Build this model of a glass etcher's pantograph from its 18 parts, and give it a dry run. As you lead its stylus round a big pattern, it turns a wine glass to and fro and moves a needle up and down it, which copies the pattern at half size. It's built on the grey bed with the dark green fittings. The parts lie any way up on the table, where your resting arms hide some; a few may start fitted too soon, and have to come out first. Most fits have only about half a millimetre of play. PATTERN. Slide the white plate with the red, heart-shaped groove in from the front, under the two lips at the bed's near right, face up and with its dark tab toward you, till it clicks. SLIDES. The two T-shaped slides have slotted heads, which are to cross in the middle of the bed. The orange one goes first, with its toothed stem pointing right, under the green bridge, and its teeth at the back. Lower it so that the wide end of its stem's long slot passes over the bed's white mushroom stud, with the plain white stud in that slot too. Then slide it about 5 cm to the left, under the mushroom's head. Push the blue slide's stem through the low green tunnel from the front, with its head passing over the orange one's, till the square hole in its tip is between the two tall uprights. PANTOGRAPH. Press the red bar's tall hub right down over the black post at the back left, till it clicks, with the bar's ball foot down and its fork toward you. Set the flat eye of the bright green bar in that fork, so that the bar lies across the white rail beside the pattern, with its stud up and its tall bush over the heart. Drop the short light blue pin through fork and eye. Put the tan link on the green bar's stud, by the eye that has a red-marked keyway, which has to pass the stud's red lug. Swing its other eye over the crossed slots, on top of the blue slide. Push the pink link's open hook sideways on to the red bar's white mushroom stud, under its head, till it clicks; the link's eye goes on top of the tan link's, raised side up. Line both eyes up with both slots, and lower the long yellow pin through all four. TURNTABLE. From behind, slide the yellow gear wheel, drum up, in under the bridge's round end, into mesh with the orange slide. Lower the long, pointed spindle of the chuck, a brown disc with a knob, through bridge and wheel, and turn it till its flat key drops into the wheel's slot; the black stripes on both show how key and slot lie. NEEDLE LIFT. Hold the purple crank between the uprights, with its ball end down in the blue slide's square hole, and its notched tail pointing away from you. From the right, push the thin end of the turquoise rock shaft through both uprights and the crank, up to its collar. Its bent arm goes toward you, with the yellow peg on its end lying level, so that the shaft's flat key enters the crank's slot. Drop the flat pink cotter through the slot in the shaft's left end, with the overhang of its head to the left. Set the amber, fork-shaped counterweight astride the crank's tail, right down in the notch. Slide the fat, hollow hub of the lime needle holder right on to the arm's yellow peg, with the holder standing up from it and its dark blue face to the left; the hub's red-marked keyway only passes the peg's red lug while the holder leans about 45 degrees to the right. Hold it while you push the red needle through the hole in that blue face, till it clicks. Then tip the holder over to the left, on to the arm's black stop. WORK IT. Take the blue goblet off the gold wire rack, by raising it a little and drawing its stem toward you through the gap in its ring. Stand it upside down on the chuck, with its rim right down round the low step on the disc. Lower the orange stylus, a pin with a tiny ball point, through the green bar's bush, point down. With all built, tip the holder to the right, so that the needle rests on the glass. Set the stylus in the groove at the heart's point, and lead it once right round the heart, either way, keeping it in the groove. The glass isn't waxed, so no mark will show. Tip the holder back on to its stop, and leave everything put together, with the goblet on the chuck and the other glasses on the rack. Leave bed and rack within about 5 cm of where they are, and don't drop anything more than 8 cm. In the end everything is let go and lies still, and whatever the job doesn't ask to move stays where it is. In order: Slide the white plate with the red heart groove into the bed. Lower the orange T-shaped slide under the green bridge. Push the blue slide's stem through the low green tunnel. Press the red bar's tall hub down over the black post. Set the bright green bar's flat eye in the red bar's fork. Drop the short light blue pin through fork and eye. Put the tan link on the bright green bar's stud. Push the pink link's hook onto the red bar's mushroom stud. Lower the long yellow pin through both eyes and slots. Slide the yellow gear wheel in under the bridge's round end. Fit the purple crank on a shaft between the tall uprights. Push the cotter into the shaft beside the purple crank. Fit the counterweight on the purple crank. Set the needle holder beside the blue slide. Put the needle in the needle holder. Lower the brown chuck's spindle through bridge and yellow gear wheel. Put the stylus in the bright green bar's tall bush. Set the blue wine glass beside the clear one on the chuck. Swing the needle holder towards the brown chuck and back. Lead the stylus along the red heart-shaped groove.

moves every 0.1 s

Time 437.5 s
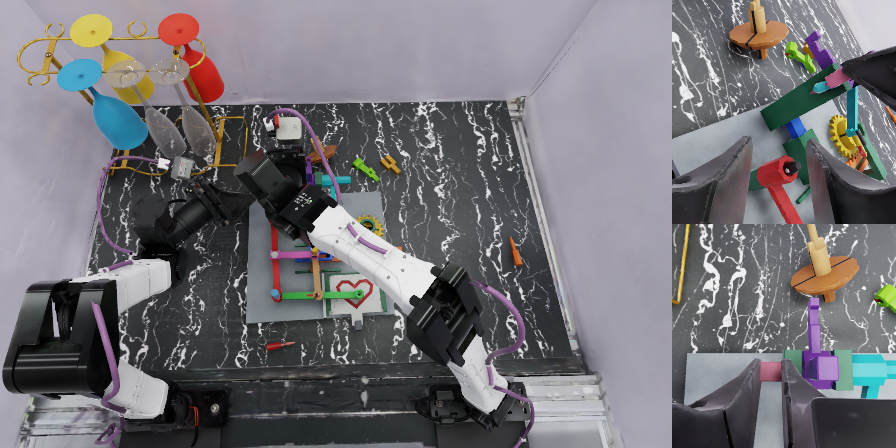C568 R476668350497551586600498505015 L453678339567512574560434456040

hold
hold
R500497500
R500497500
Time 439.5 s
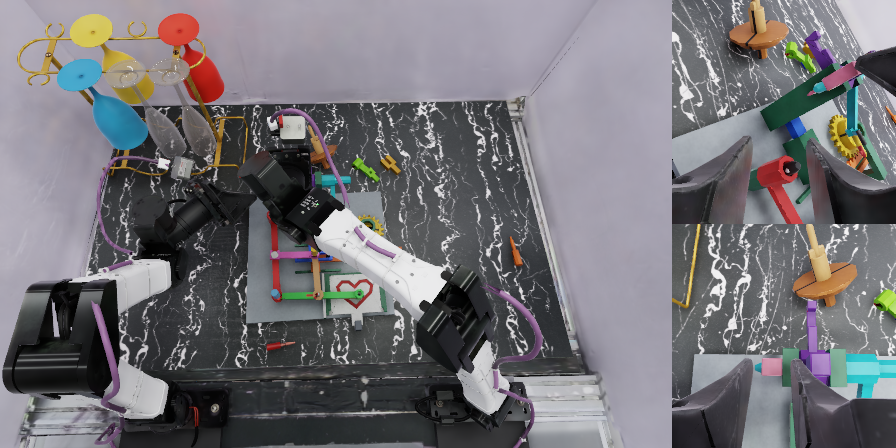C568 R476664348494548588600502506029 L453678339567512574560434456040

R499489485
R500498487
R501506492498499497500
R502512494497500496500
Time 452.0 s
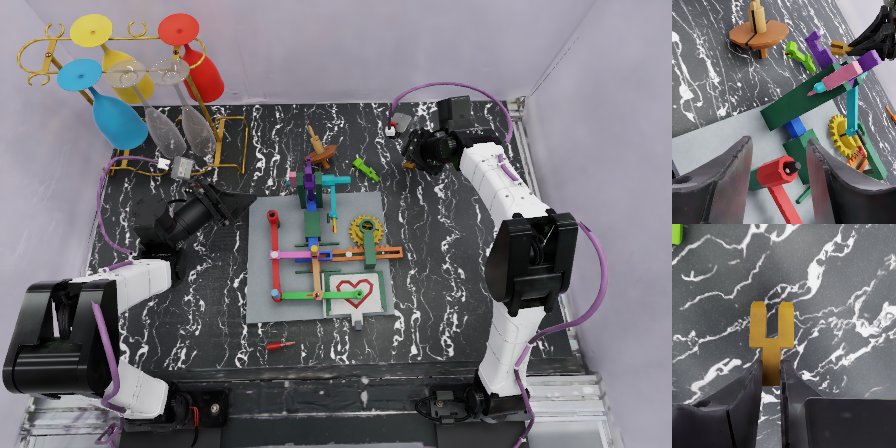C568 R551694368468585542544474586013 L453678339567512574560434456040

R526488479492485473490
R527493478491485473490
R528495478491485473490
R528498478490485473490
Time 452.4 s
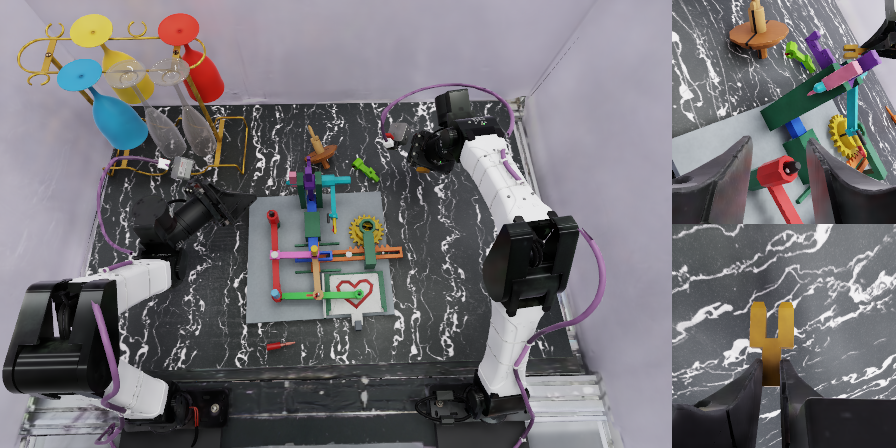C568 R558691364484593534526471592013 L453678339567512574560434456040

R527499478490485472490
R527498481491485472490
R526497482491485472490
R526498484491485472490
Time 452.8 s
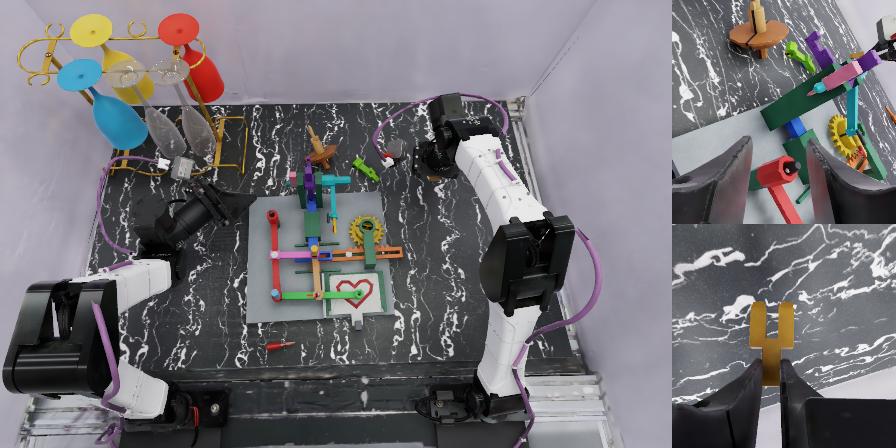C568 R564692360502596527507473596013 L453678339567512574560434456040

R526499483491485472490
R525502483491485471490
R525505482490486471490
R523503483490487472490
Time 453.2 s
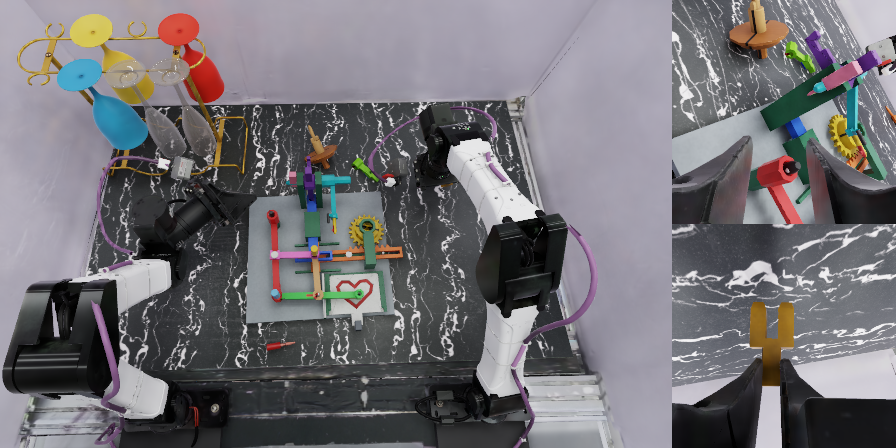C568 R569694356521595523488480597013 L453678339567512574560434456040

R521499487492487474490
R519498489493489476490
R518499490494490478490
R516496492495492481490
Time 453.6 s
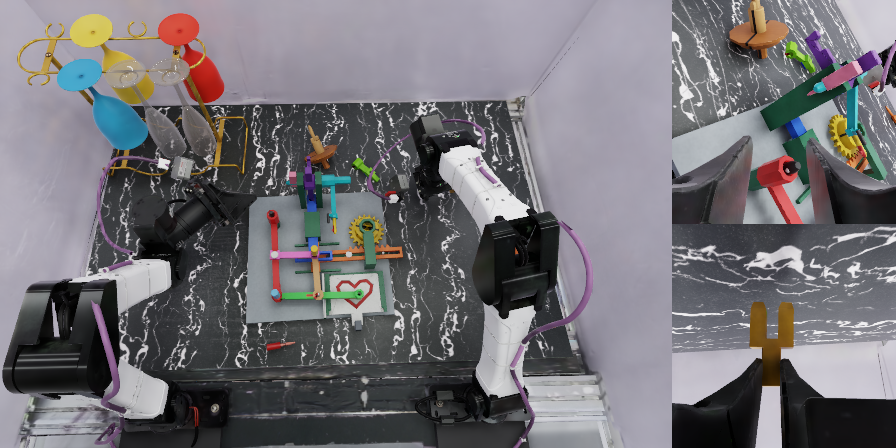C568 R573695354535591520475488596013 L453678339567512574560434456040

R514495494496493483490
R512495494497495486490
R510497494497496488490
R508502494496497491490
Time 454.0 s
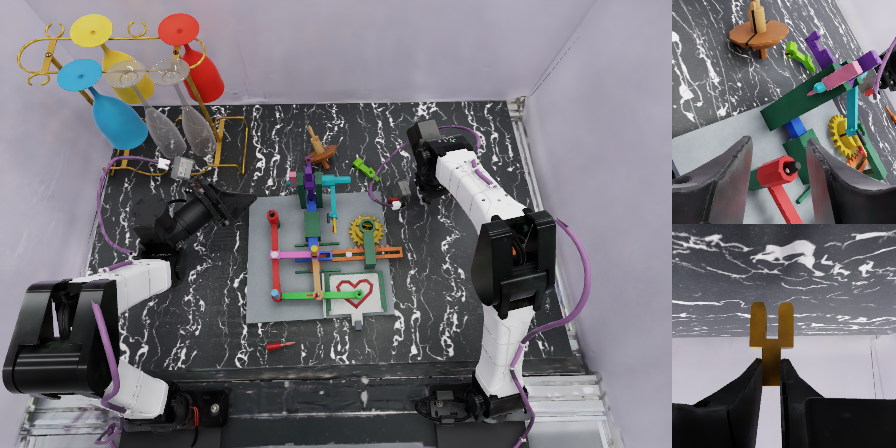C568 R575696354541589521470492595013 L453678339567512574560434456040

R507504495496498492490
R506504495496498493490
R506507494495499493490
R505508494495499493490
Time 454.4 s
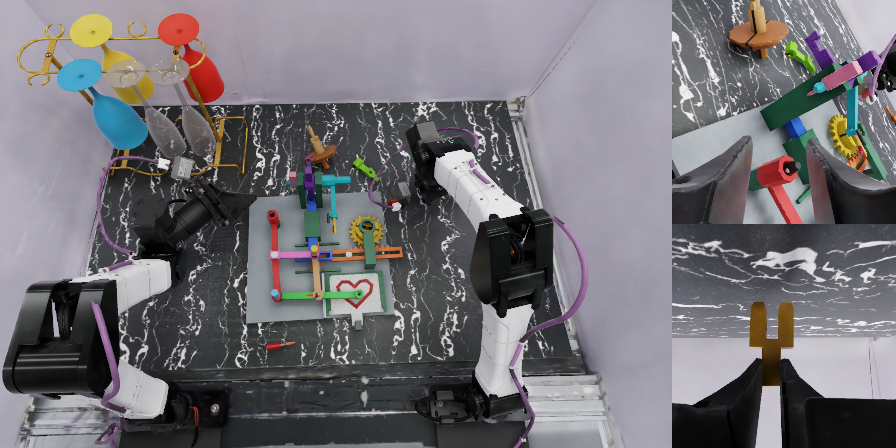C568 R575698354542588520469493595013 L453678339567512574560434456040

R505508494495499494490
R505507495495499494490
R505505496496499494490
R505501496497499494490
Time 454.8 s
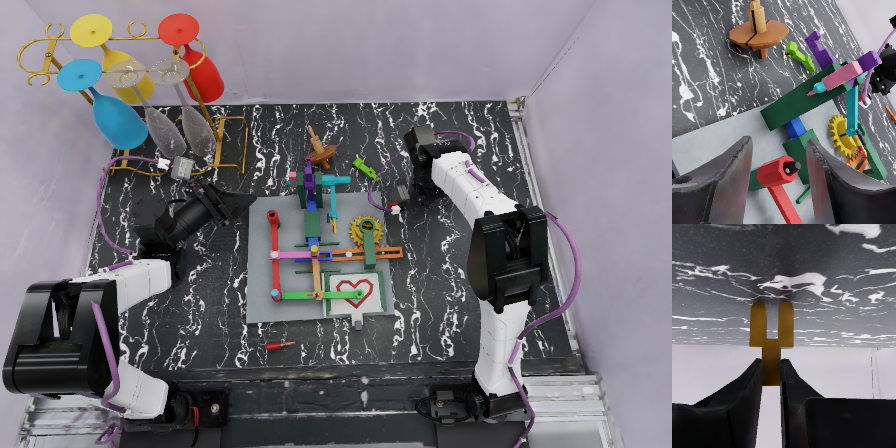C568 R575701354543588518469496595013 L453678339567512574560434456040

R505498497498499494490
R504497497498499495490
R505497496498499495490
R505497496497499495490
R505497496497499495490
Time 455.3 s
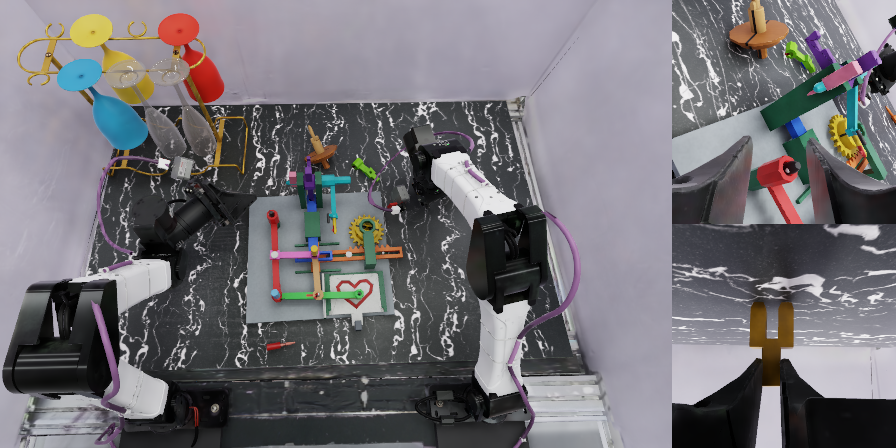C568 R575701354544588518468496595013 L453678339567512574560434456040

R505497496497499495490
R503497496498500496490
R502497497498500497490
R501498498
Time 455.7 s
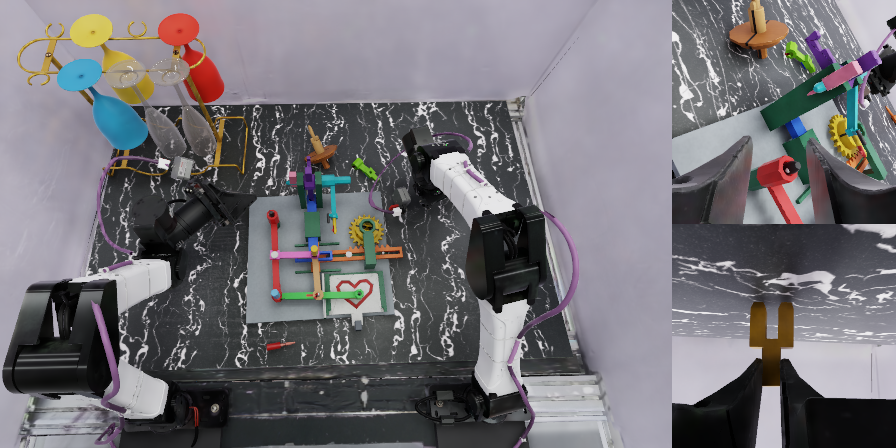C568 R576701353547587517468499595013 L453678339567512574560434456040

hold
hold
hold
hold
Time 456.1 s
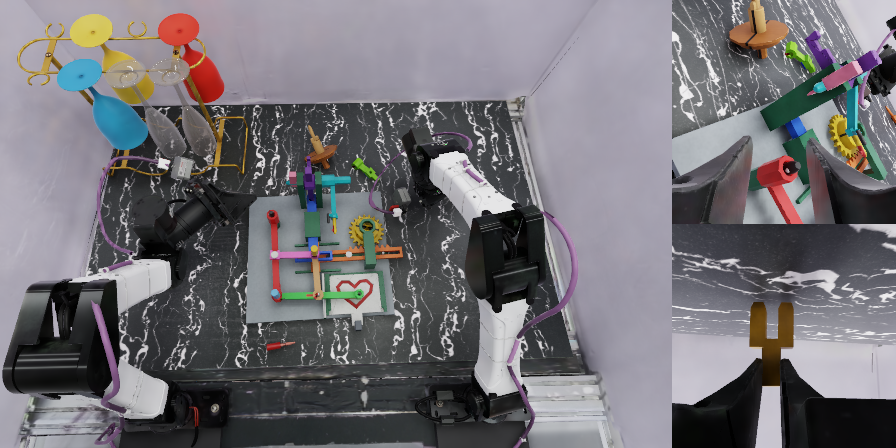C568 R576700353548586516467500595013 L453678339567512574560434456040

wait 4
R500502500
R500503500
R500504500
R500504500
R500503500
R500503499
R500502500
R500502500
R500502500
R500502500
hold
hold
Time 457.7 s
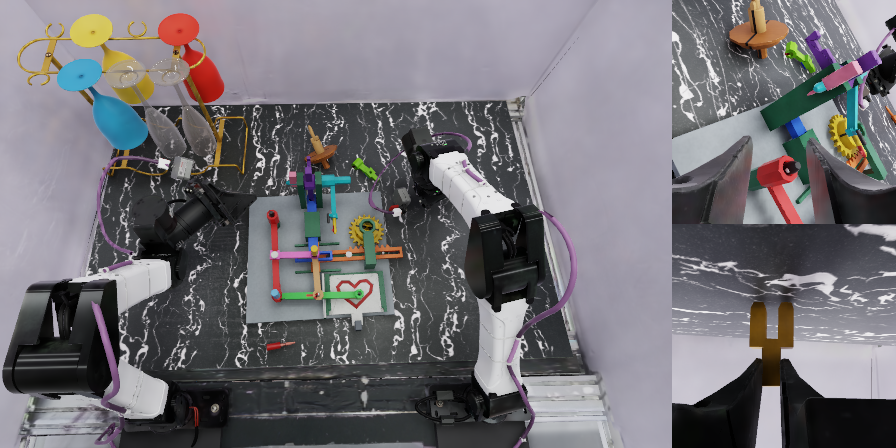C568 R576701353548586516467500595013 L453678339567512574560434456040

hold
R500502498
R500502498
R500502498
R500501498499500500526
R500501499499500500526
R500497499500500500523
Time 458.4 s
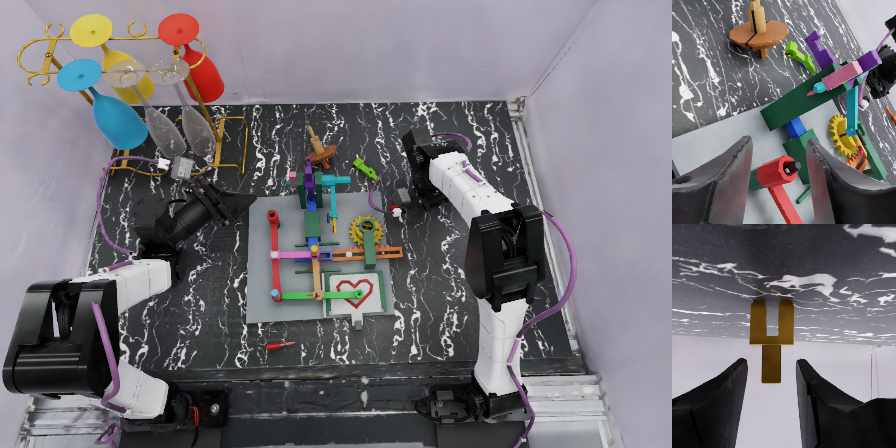C568 R576701353548586517467500595037 L453678339567512574560434456040

R500492499501500501500
R499485498503500501500
R499478498504500501500
R498472499506500502500
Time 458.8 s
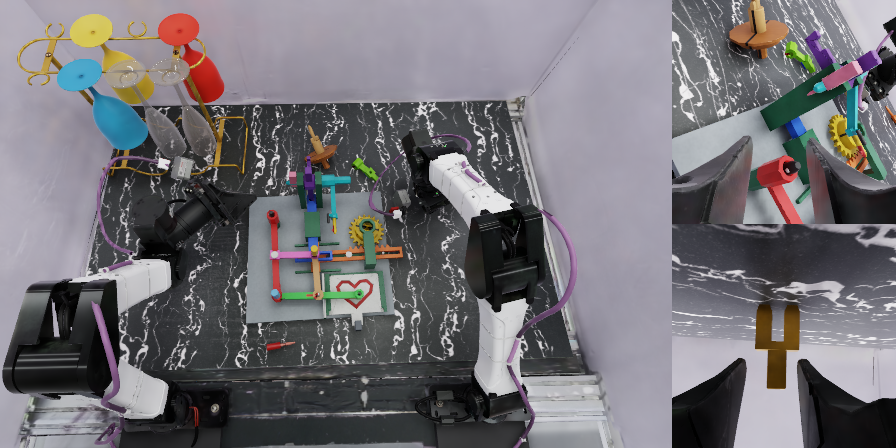C568 R576702352548586516468501595038 L453678339567512574560434456040

R497464501509500503500
R497464502511502508500
R497469502511505511500
R496475503513508517500
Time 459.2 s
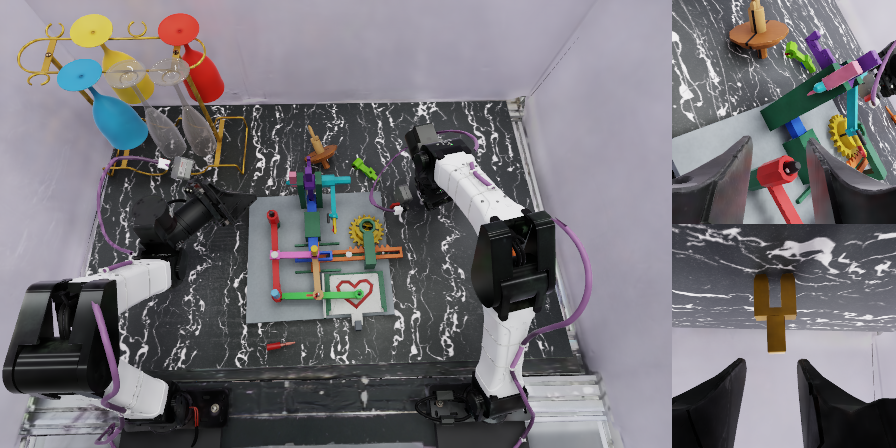C568 R575695352545587520469494595038 L453678339567512574560434456040

R495479503514510522500
R497479502515512525500
R497476503517513527500
R495475504518513528500
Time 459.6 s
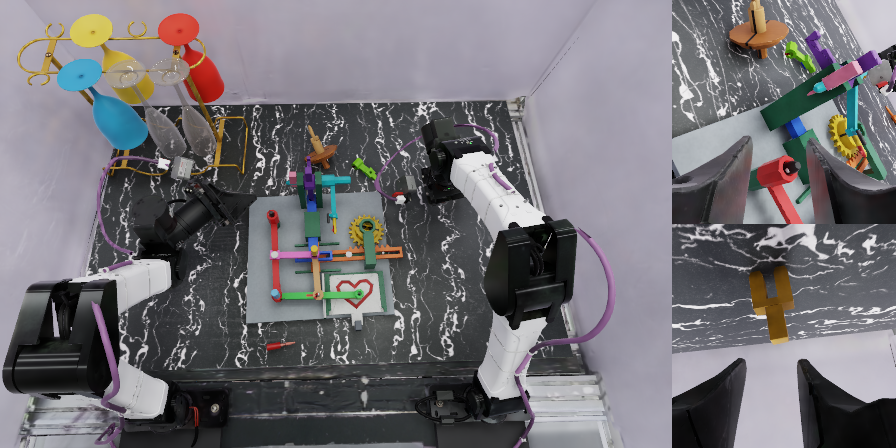C568 R576693352530592524482480596038 L453678339567512574560434456040

R492476505518513528500
R491477506518512529500
R490477507518512529500
R491477507518512529500
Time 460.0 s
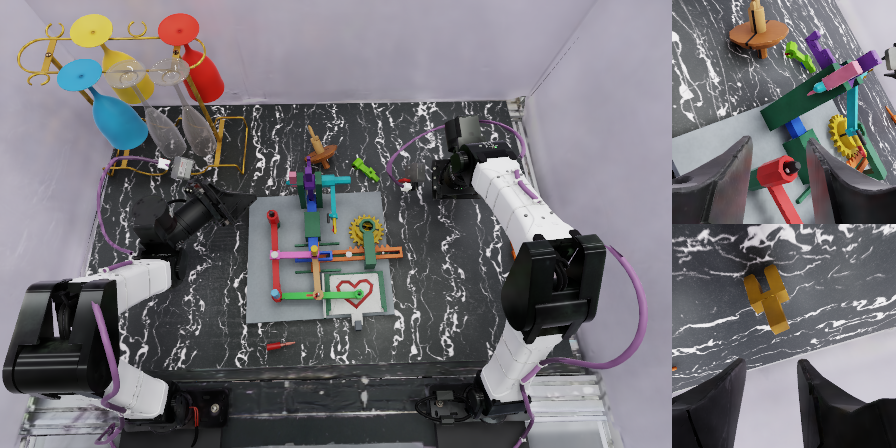C568 R576690351513594532501468595038 L453678339567512574560433456040

R490475508519513529500
R490474509520513529500
R490473510520512529500
R490472511520512529500
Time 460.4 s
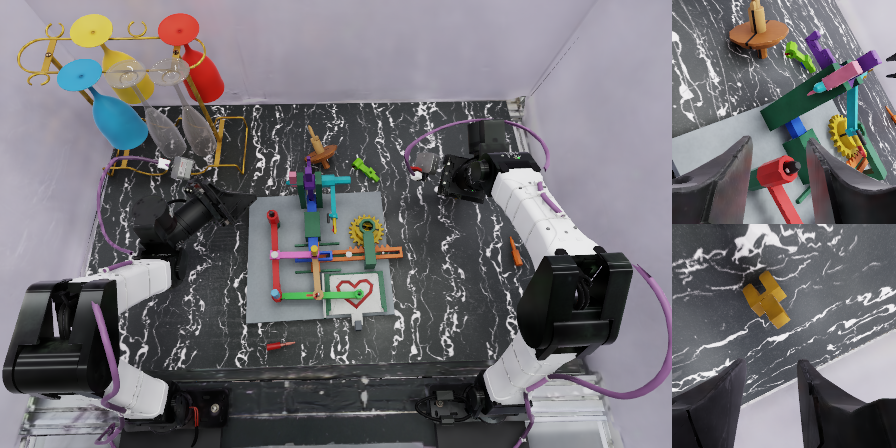C568 R577689350498591541522460589038 L453678339567512574560433456040

R490471512521512529500
R490471511521511529500
R490470511522511529500
R491469512522511529500
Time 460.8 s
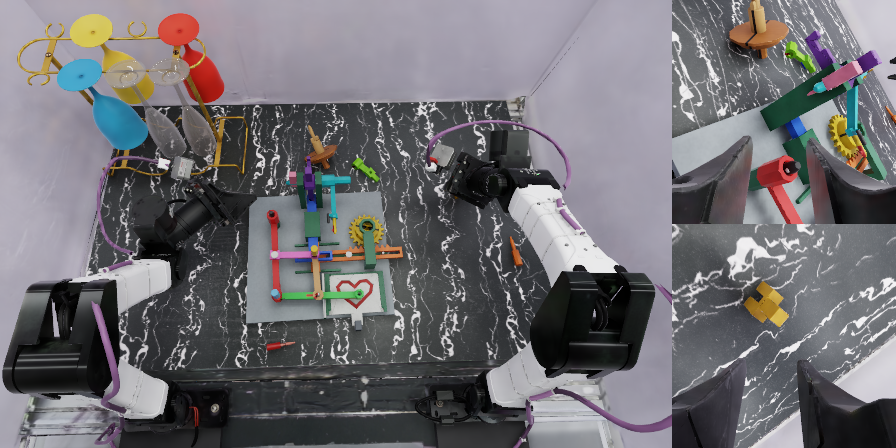C568 R577687348485584553543458580038 L453678339567512574560433456040

R492468513523511529500
R492467513523511529500
R492467513523510529500
R493467513524510528500
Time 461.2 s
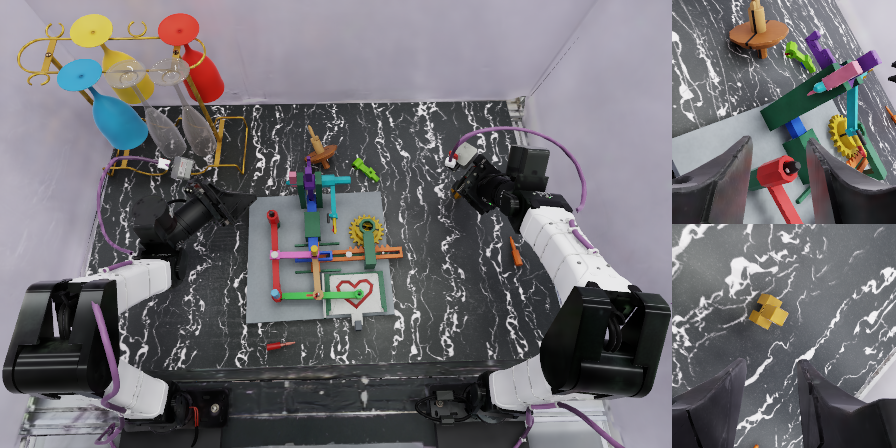C568 R578686347476572565564462567038 L453678339567512574560433456040

R493466513524510528500
R494467512525510527500
R495466512525509527500
R497467512526509527500
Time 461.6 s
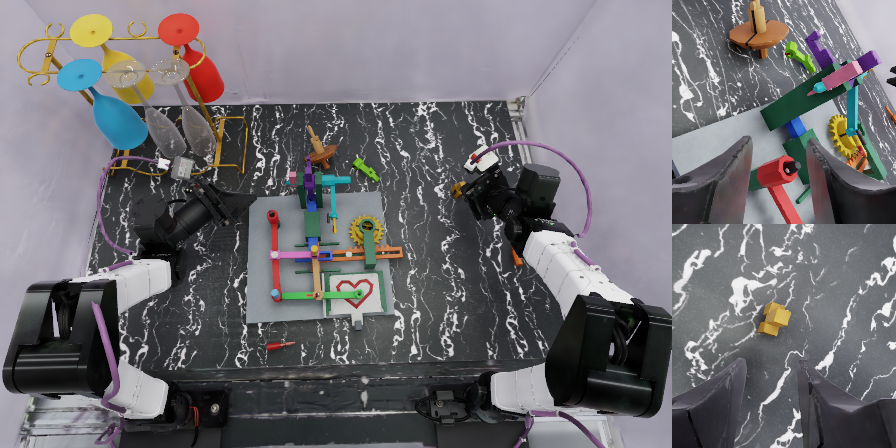C568 R578688346472558576581472552038 L453678339567512574560433456040

R498468512526509526500
R498470512526509525500
R498471511527509524500
R499475512526508522500
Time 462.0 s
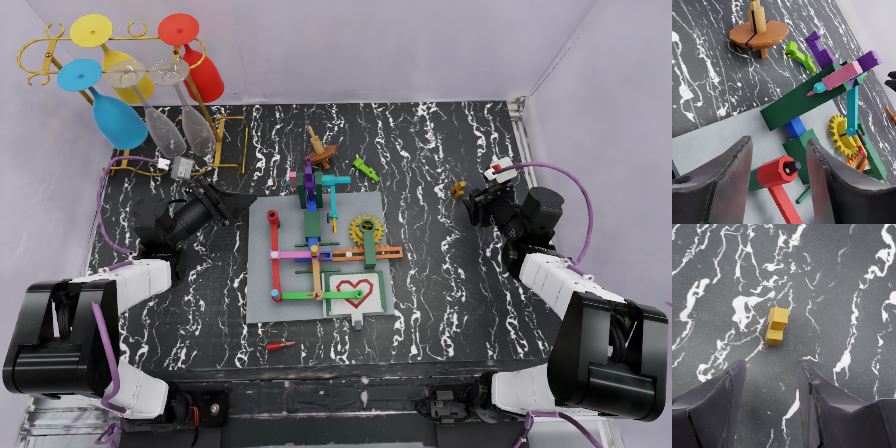C568 R579689345472541587592485536038 L453678339567512574560433456040

R500483511524507520500
R500487511520505516500
R499484511519503512500
R500479511518501508500
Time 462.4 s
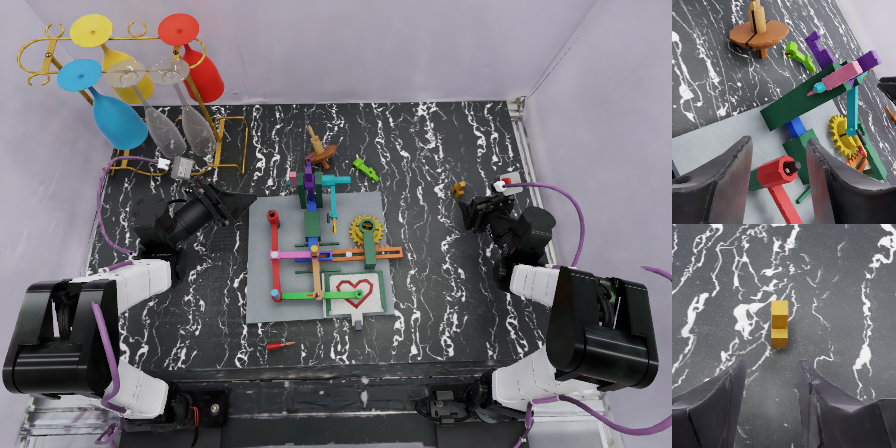C568 R579694345474529592596497528038 L453678339567512574560433456040

R501477510516501506500
R501481508514500504500
R500484506512500503500
R500488505511499502500
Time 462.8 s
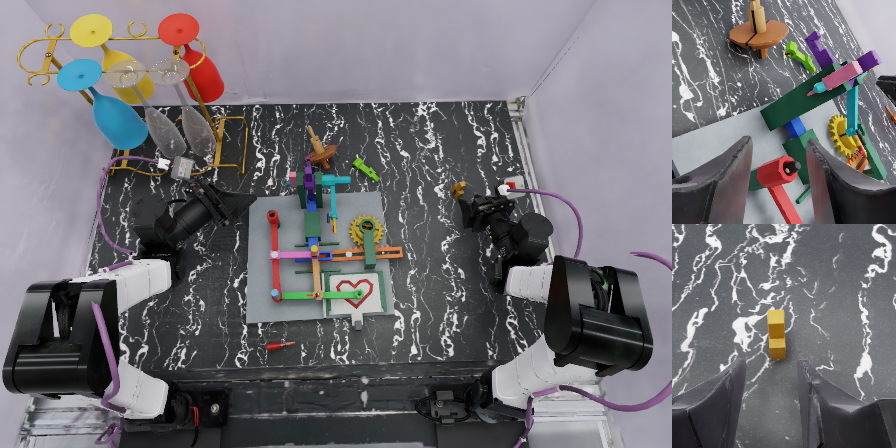C568 R579694346475522594597500526038 L453678339567512574560433456040

R500490504509500502500
R501487505509499501500
R501484505509499500500
R501483505508499499500
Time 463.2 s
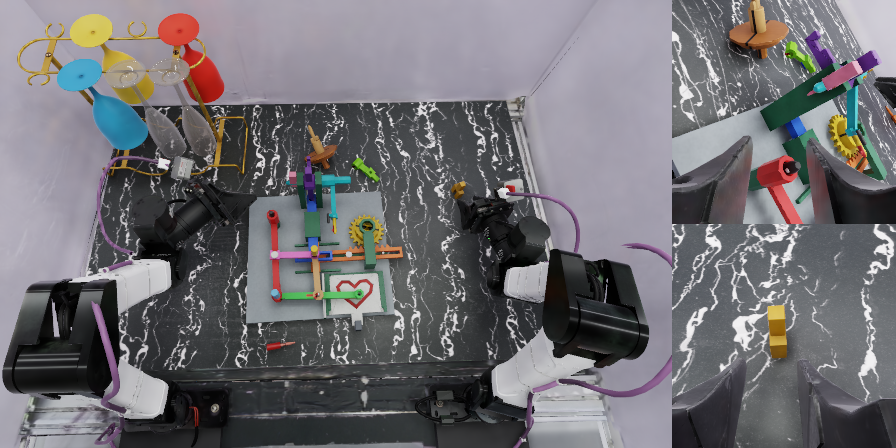C568 R579695346475520595597502525038 L453678339567512574560433456040

R501483504508499499500
R500485504507499499500
R500485504507498499500
R500487503506499500500
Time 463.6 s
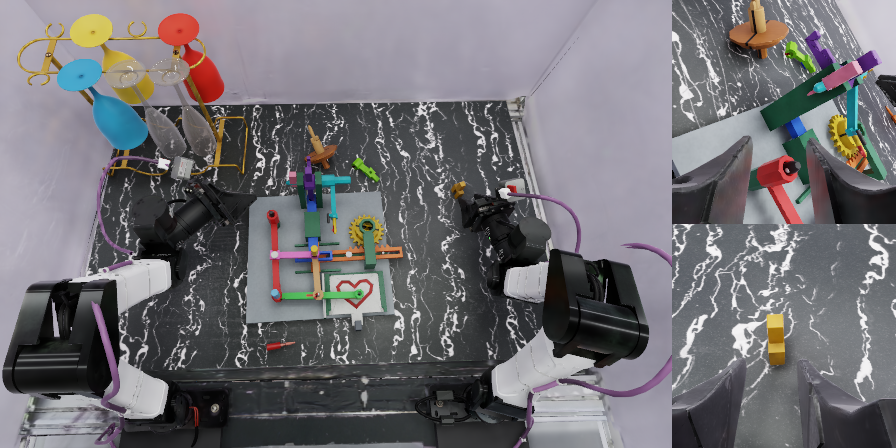C568 R579693347475517595597500525038 L453678339567512574560433456040

R501491502504499500500
R499494501
R498498500
hold
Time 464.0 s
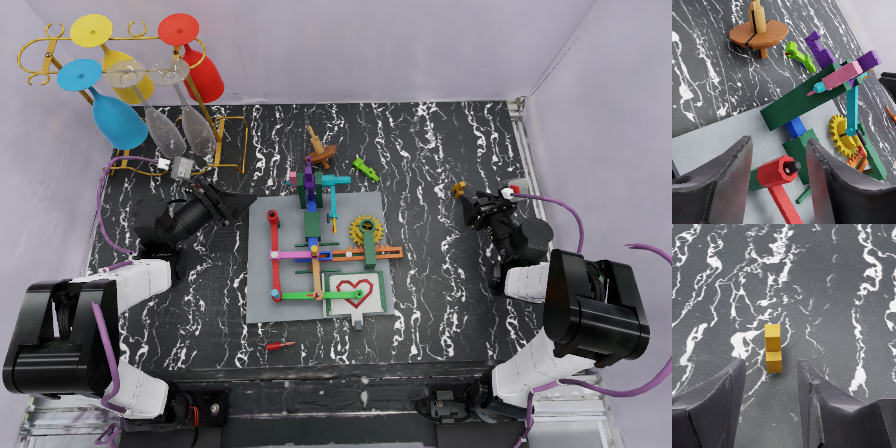C568 R580691347475514596597499525038 L453678339567512574560433456040

hold
hold
hold
hold
R499503504499500500494
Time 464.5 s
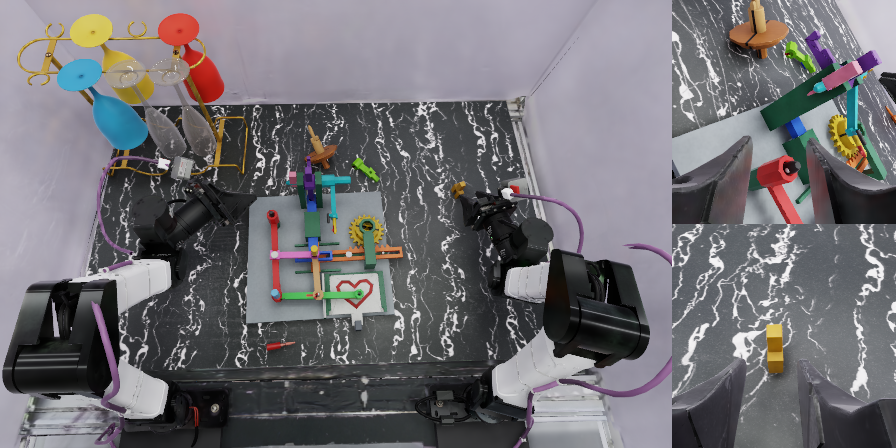C568 R579691347474514596597499526037 L453678339567512574560433456040

R499505507499499500494
R497509513
R497511517
R498507516500499499500
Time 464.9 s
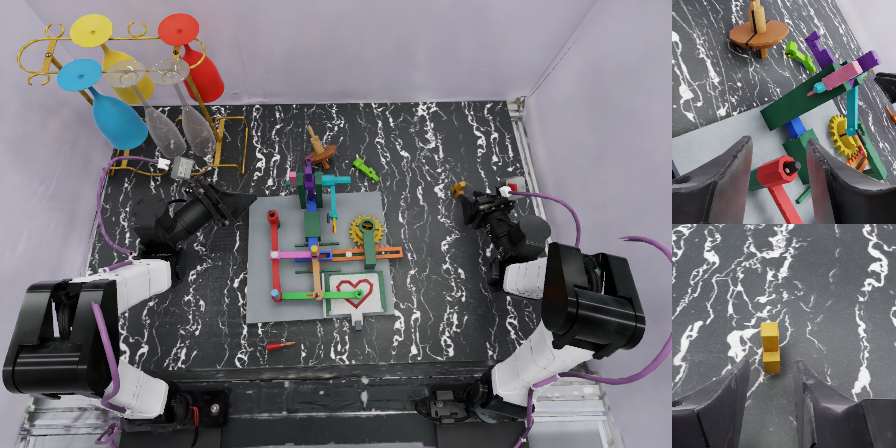C568 R580694349474516595597501526032 L453678339567512574560433456040

R497503515
R496499515501498499500
R496499514
R496501513
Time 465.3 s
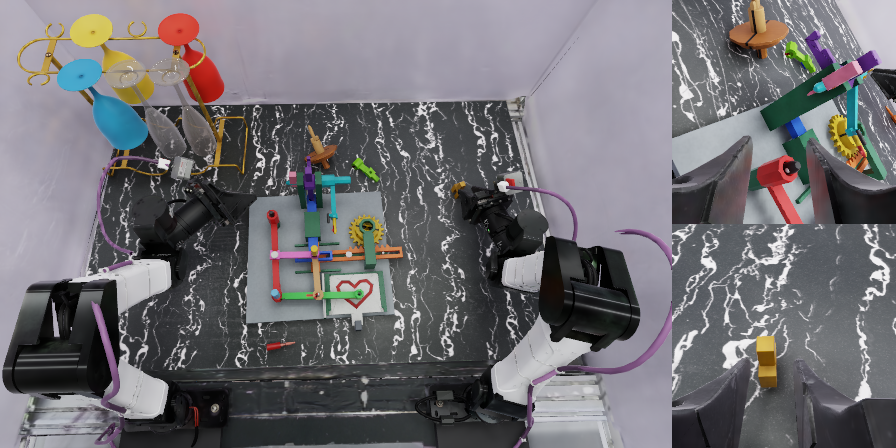C568 R580694352473514595596500527032 L453678339567512574560433456040

R495504512500499499500
R494504512
R495504512500499499500
R496502512
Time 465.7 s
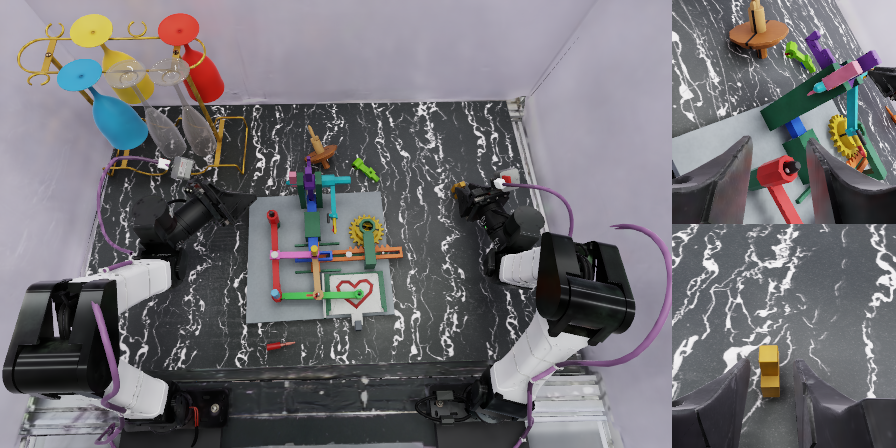C568 R578695355472514595596500529032 L453678339567512574560433456040

R497501510
R497501507
R497501505
R498502505
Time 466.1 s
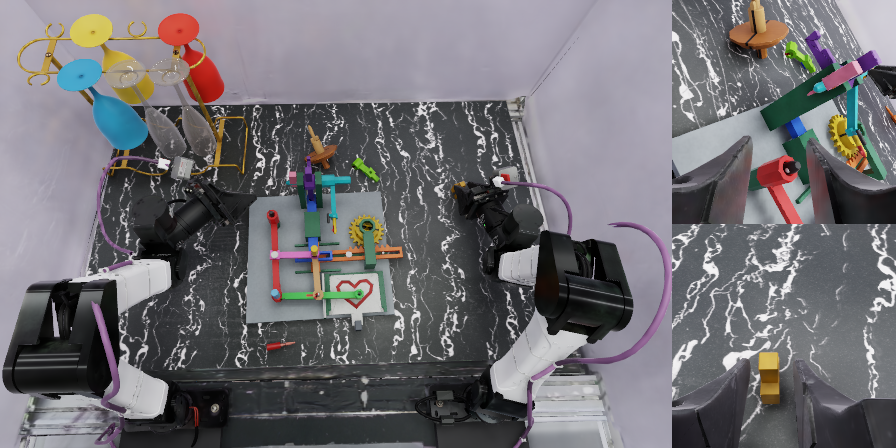C568 R578695356471514595596499529032 L453678339567512574560433456040

R499502505
R499502505
R499501504
R500502502
hold
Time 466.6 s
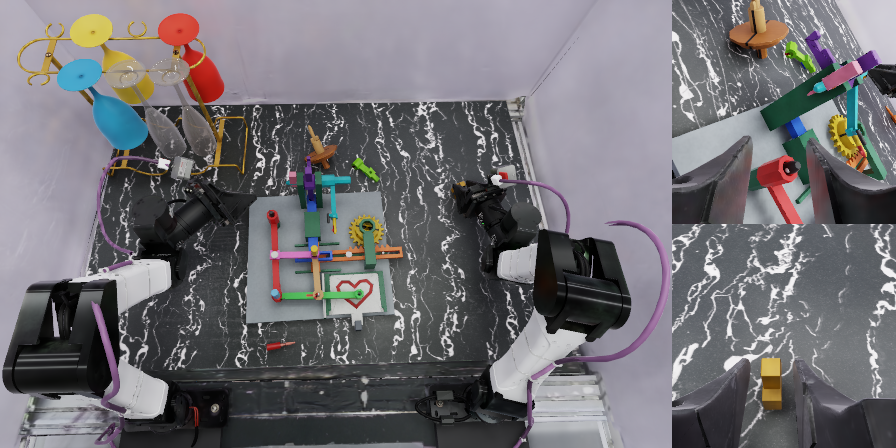C568 R577695356471514595596499529032 L453678339567512574560433456040

R502501500
hold
hold
hold
hold
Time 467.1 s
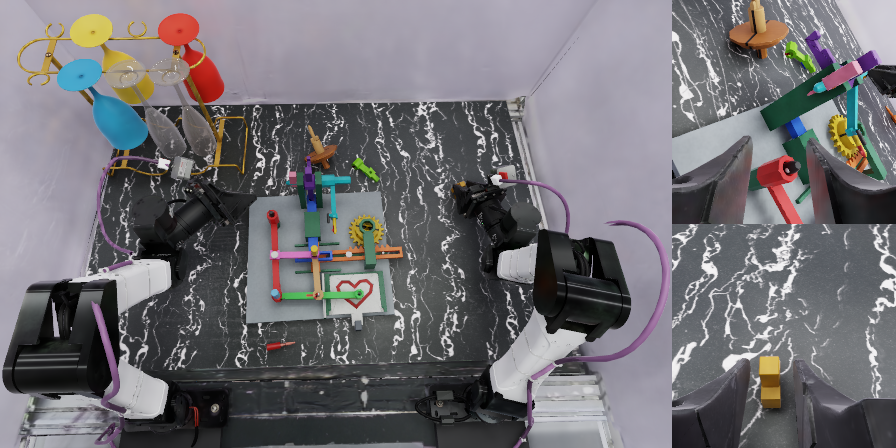C568 R577696356472515595596500529032 L453678339567512574560433456040

R500499501501499500468
R500499501501499500468
R500499500501499500479
R500501499500499500488
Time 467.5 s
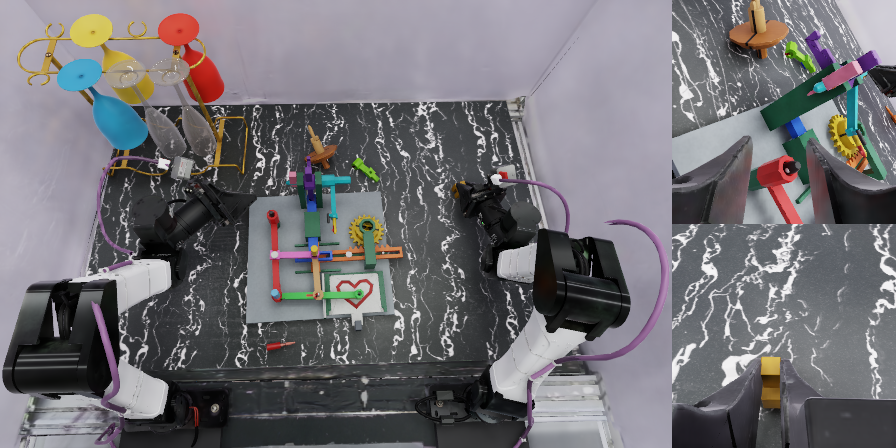C568 R577696357471514595596500529013 L453678339567512574560433456040

R500499499500499499488
R500499499500499499488
R500492499
R500484499
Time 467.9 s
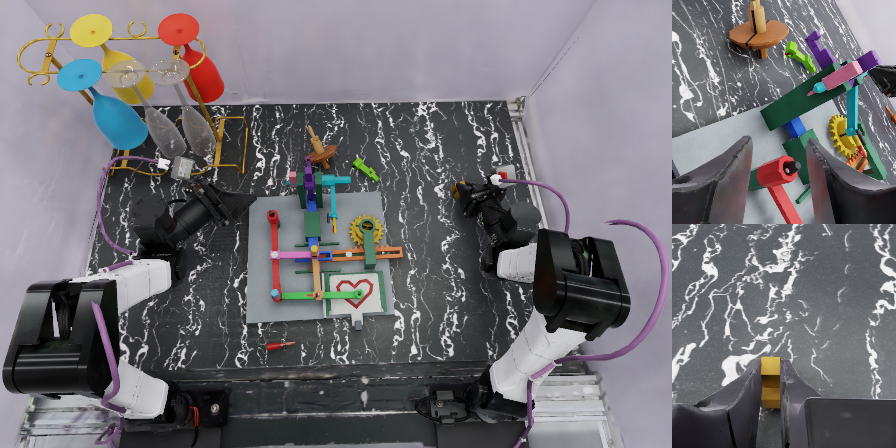C568 R577696357471515595596499529013 L453678339567512574560433456040

R491476500500495500490
R483468500500491500490
R469460502502484500490
R459455504504478500490
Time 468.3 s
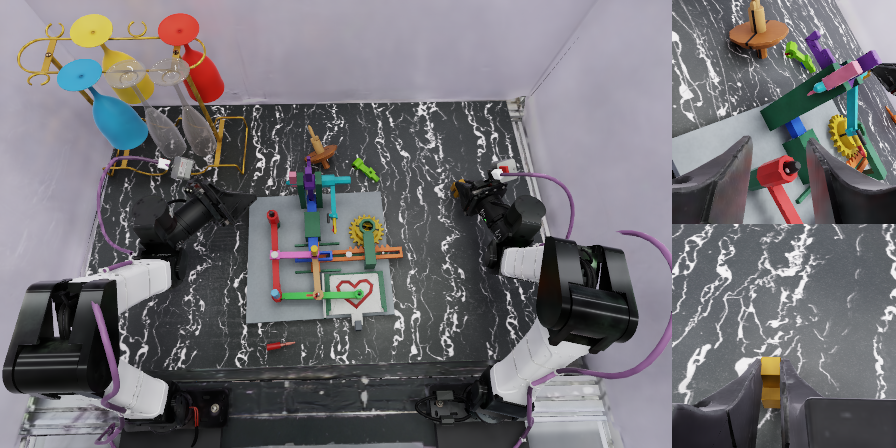C568 R574691357465517592594500535013 L453678339567512574560433456040

R450456504504475500490
R446461501503474500490
R450467499501477500490
R451468498501479500490
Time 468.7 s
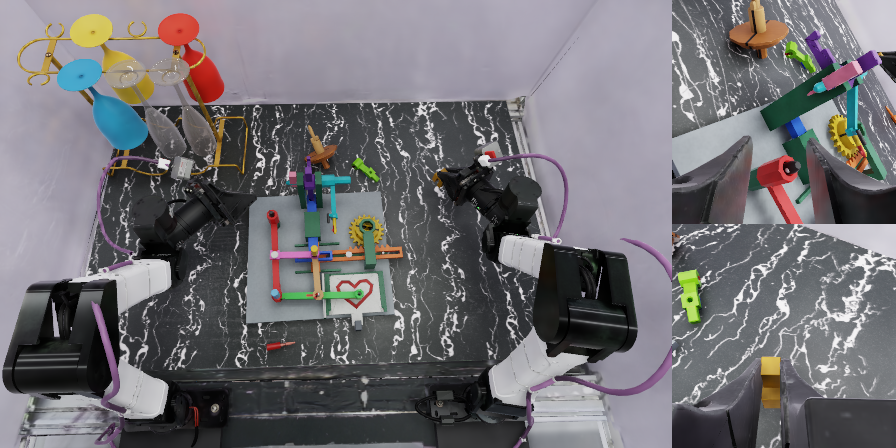C568 R560683358446516582583500555013 L453678339567512574560433456040

R452467498501480501490
R451465498502480501490
R463469497503485501490
R463469497503486500490
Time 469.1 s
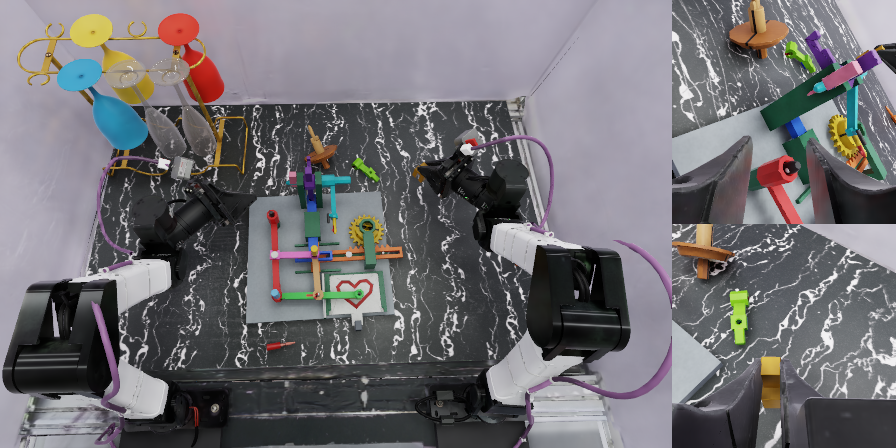C568 R548678358433516572573502568013 L453678339567512574560433456040

R461469497503486500490
R454466499503484500490
R462467498504487501490
R462470497503486501490
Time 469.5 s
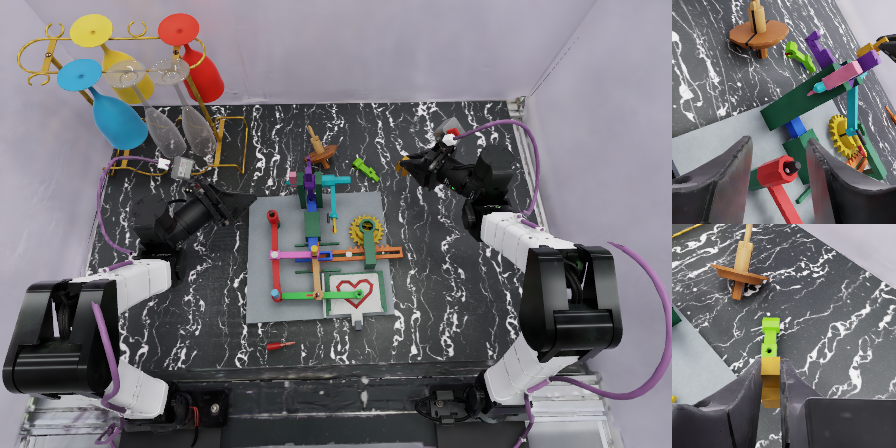C568 R537673359424516563564501577013 L453678339567512574560433456040

R463475496501487501490
R456472498501485501490
R462477497502487501490
R461484496500486500490
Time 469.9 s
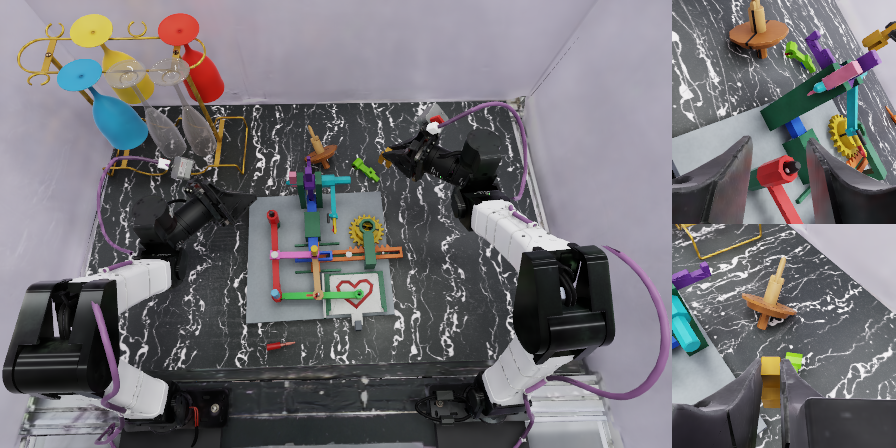C568 R526665359417513554554499584013 L453678339567512574560433456040

R462491496498486500490
R456491498498484500490
R464491497498487500490
R461490495499485500490
